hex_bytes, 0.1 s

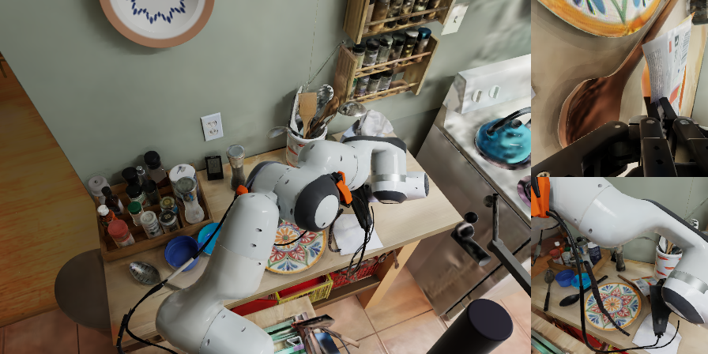R 200 1055 752, -75 57 33, -43 -80 41, 7. Camera 1126, 0 79 61, 100 0 0

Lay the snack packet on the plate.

800800800800800800EFF
